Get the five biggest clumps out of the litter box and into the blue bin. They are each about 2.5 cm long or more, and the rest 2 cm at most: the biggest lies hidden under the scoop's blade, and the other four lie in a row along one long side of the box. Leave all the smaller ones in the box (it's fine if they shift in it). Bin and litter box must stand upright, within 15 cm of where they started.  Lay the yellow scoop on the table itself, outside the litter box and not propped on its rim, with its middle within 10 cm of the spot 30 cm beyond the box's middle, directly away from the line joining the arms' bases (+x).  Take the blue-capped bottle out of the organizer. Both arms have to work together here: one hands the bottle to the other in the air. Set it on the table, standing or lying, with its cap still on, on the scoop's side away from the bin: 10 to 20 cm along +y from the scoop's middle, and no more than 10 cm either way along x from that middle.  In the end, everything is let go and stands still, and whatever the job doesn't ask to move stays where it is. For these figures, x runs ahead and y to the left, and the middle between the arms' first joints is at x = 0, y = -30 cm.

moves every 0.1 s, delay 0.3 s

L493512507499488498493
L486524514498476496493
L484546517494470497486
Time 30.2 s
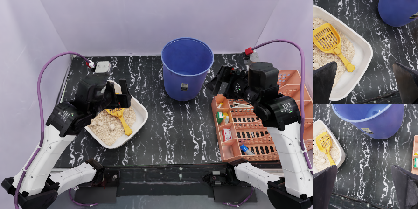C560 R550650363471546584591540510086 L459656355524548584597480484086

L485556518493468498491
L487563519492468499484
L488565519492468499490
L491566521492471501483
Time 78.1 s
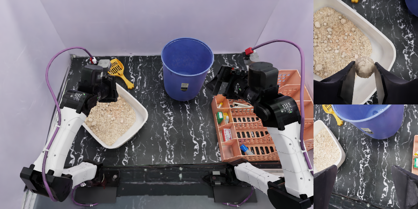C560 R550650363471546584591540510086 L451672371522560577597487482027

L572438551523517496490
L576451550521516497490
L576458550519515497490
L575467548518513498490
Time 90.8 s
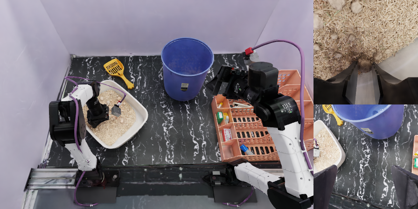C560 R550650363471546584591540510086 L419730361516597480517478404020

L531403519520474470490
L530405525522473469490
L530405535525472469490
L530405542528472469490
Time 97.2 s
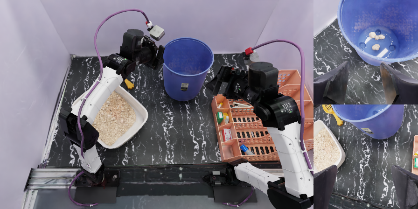C560 R550650363471546584591540510086 L490660403561541568574502432046

L422532445488509512500
L419549440482508516500
L419558441477505520500
L421559445475504523500
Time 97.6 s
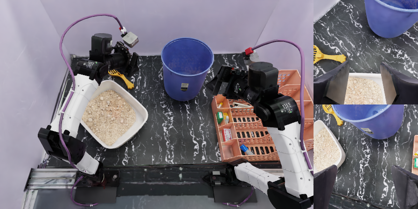C560 R550650363471546584591540510086 L468659395559546566573505431046

L428557456474504525500
L431557465474503527500
L435563474473502527500
L438565478473501528500
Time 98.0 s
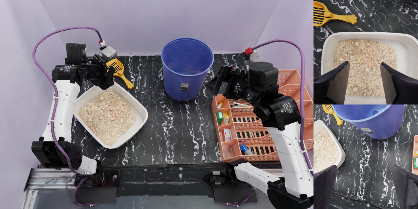C560 R550650363471546584591540510086 L441670384547565559574508433046

L444569475473501526500
L449575470471501525500
L459577470471502520500
L465573476475502516500
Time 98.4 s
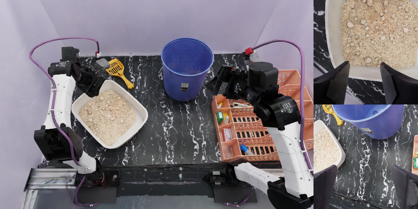C560 R550650363471546584591540510086 L423686382527586544573513432046

L477563479480502510500
L485556479483502505500
L492542476486502502500
L496532473487502500500
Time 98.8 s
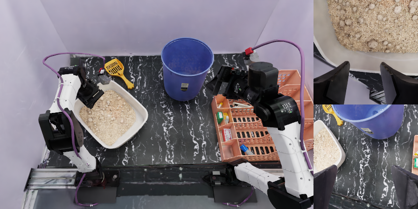C560 R550650363471546584591540510086 L413708377509597521571509430046

L498520475490501499500
L498512478491501499500
L499508481492501499500
L499507481492501498500
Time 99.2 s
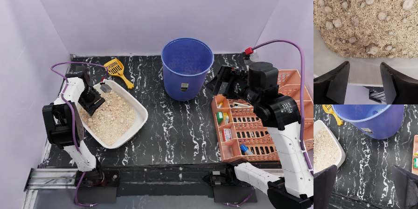C560 R550650363471546584591540510086 L410720375505599512570505429046

L500507481492501498500
L500507480492501498500
L500506481492501498500
L501504485494501499500
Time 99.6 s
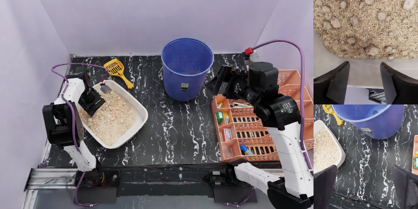C560 R550650363471546584591540510086 L410721374505599512570505429046

L501502490496501499500
L502500494
L501499498
hold
